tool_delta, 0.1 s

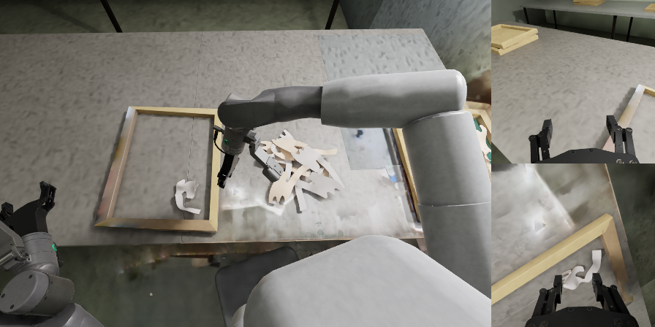R -59 632 264, -22 95 -23, -39 -30 -87, 39. L -493 493 164, -62 25 75, 77 0 64, 72. Camera 791, 0 89 45, 100 0 0

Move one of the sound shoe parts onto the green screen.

R535448477510500503501 L500500500500500500500
